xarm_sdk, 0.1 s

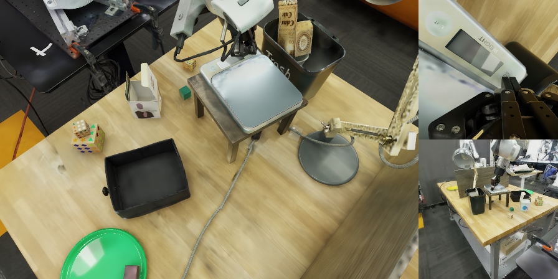R 622 91 180, 12 38 -92, -45 85 29, 3. Camera 852 -312 618, -30 34 -89, 75 66 0
arm.set_servo_cartesian([622.2, 90.8, 179.9, 162.7, 15.8, -157.0])
arm.set_gripper_position(33)

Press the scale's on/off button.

arm.set_servo_cartesian([576.6, 40.3, 203.6, 165.8, 13.6, -150.9])
arm.set_gripper_position(145)
